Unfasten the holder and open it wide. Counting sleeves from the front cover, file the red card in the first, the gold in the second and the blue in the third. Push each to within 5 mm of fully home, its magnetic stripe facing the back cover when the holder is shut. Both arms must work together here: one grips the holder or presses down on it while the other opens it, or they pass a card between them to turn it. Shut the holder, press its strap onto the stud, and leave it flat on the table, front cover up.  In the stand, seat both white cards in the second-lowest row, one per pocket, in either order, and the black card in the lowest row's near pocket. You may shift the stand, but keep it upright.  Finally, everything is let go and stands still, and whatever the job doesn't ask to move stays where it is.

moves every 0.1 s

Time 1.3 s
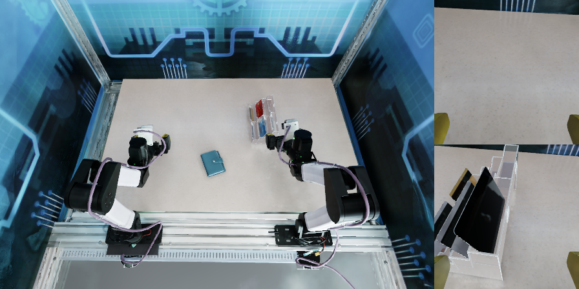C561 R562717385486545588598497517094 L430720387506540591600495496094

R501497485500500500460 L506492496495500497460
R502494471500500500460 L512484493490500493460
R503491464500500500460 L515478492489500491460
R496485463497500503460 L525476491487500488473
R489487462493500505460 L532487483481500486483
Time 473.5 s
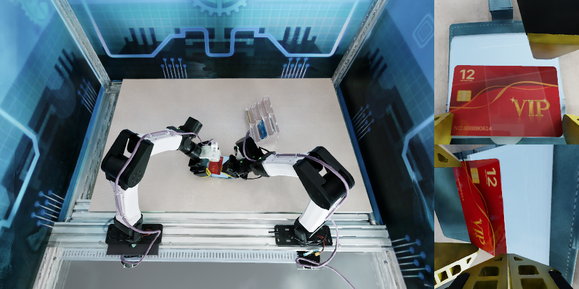C561 R501735349434574513572567483000 L492737359557582489481500402085

R499487505 L492502504501498503490
R499487505 L493502504
R502486504 L493502503
R504486504 L494502503
R506486504 L494502503
R507485504502500502500 L494502503
R508485504503500502500 L494502501
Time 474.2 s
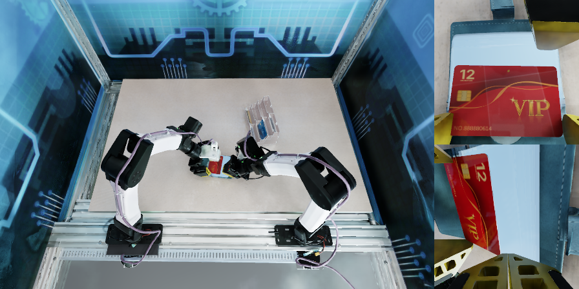C561 R503735348435575512573566482000 L491737359556582490482500402085

R507485504504500503500 L495502501
R503484505504500503500 L496502499
R500484506505500504500 L497502499
R497482509506500505500 L497503497
R497482509506500505500 L498503497
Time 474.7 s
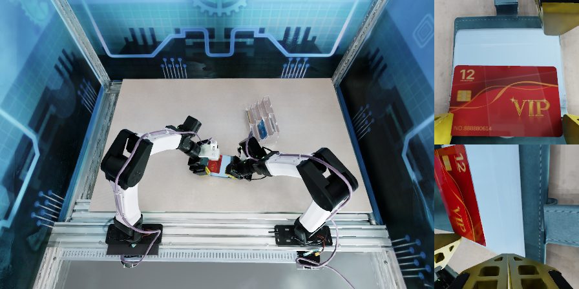C561 R506736347437577510574564481000 L491737360556582491483500401085

R496481509506500505500 L498503497
R496482509506500505500 L498502497
R492481512507500506500 L498502497
R491483512507500505500 L499502497
R492488510505500504500 L499501497
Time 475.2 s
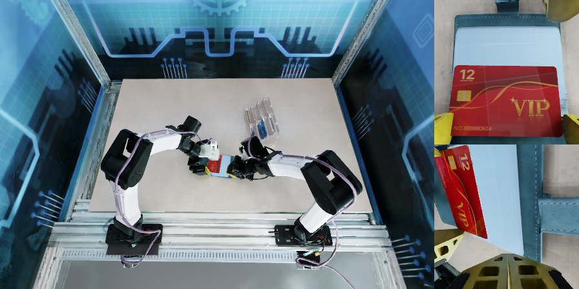C561 R507734347437576511574564481000 L491737360555583491483501401085

R492491509504500504500 L499501497
R493491508504500503500 L499501497
R494492507503500503500 L499501497
R495494505502500502500 L499501497
R496495504 L499501498
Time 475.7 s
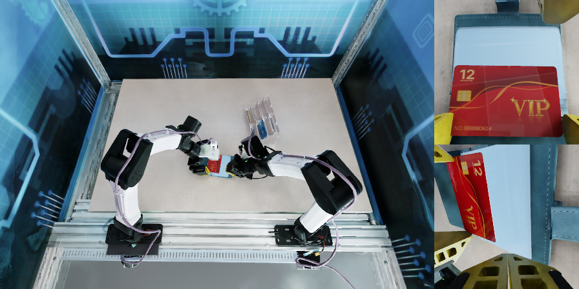C561 R506732349435575514573566483000 L490737360555583491483501401085

R497496503 L499501498
R498497501 L499501498
L499501498
L499501498
L499501498
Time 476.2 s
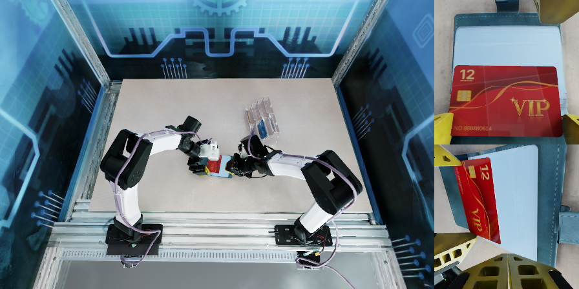C561 R505731350434574514572567484000 L490737360555583491483501401085

L499501498
L500501498
L500501499
L500501499
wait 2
R503501499500498500522
R506500498500497500522
R507500497500496500516
R506504498500496499500 L500501499499500496490
R504508496499497499500 L500502499499500493490
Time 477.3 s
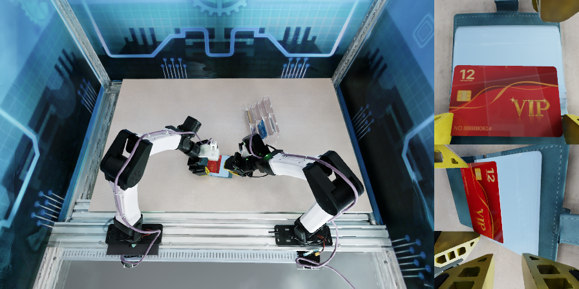C561 R506730350433573514571569486021 L490737360556582491483501401085

R503509496498497498500 L501502498498499490490
R503509496498498498500 L502501499498499489490
R504509496498498498500 L503500500499499489490
R504510496498499498500 L503499500499499488490
R504510496498499498500 L503499500499499487490
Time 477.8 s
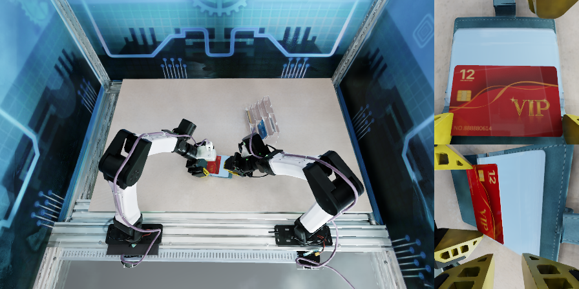C561 R505730350433573514571569487021 L490738359565576490485501401085

R504510496498499498500 L503498500498498487490
R504509496498499498500 L504498502499499490490
R504509497498499498500 L505497503499499493490
R504509497497499498500 L505497503499500495490
R503508497498500498500 L505497503499499495490
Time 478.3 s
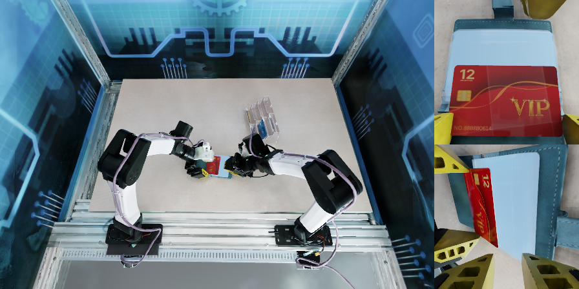C561 R506732350433573513572568487021 L489738358569572490486500401085

R502505497 L505497503499499495490
R501502497 L505497503499500495490
R501502497 L504497503500500496490
R501502498 L503498503500500497490
R501502498 L502500503
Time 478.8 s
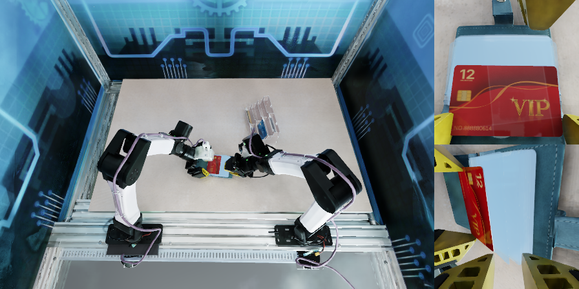C561 R506732350433573512572568487021 L490737359571569490486500401085

R501502498 L501501502
R501502498 L501501502
R501501498
R501501499
hold
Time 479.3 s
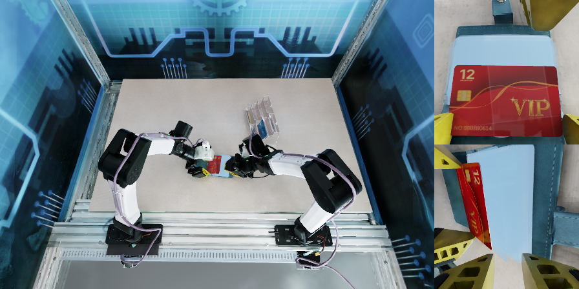C561 R506732349434574512573568487021 L491738359572569490486500401085

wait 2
R497500501
R493500501
R493500501
R490499501
R488499503
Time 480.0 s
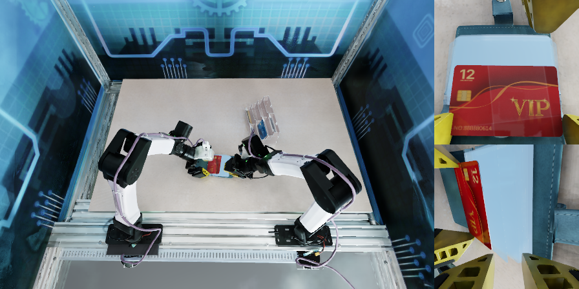C561 R506733349434575512573567485021 L491738359572569490486500401085

R487499503
R488497505
R489494507502500502500
R490494509503500503500
R490495510503499503500
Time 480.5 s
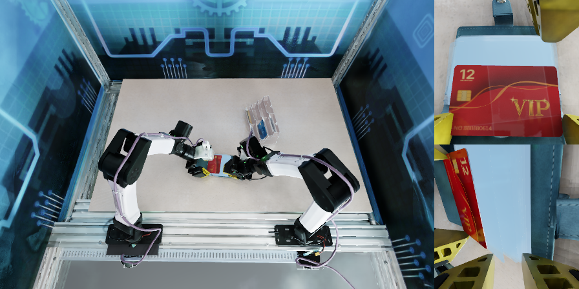C561 R505734347435576511574565484021 L491737359572569490486500401085

R490497510503499503500
R489497510503499503500
R489497510503499503500
R489497510503499503500
R489497510503499503500
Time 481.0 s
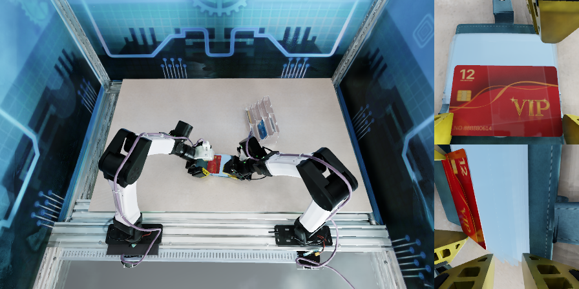C561 R505735348435576510574566484021 L490738359571569490486500401085

R490496509503499503500 L501498499
R490496509503499502500 L501498499
R490496509503499502500 L501498499
R490496509503499502500 L501498499
R491496508503499502500 L501498499
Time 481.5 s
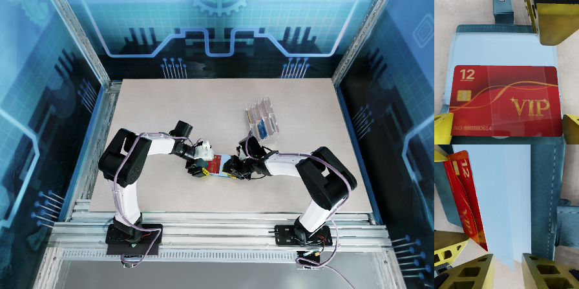C561 R504735348435575510574566484021 L490738359571569490486500401085

R492496507503499502500 L501499498
R492496507503499502500 L501499498
R492496507503499502500 L501499498
R492497507503499502500
R492497507503499502500
R492496507503499502500
R497496506503499502500
R501496504503499502500
R506496503503499502500
R508496501503499502500
R508496500503499502500
R508496500
R507496500
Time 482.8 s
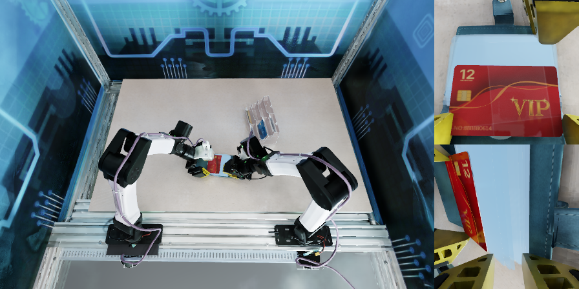C561 R505735348434574510573567485022 L491738359572569490486500401085

R506493501
R505489501
R505486501
R505483502
R504485503 L498501501
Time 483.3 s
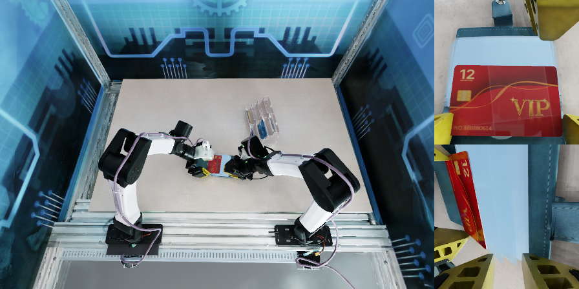C561 R506734347434575510573566484022 L491737359573568489486500401085

R502486504 L498501501
R500486505504499501500 L498501501
R500486506504499502500 L499501501
R500486506504499502500 L498501501
R499486506504499502500 L498501501
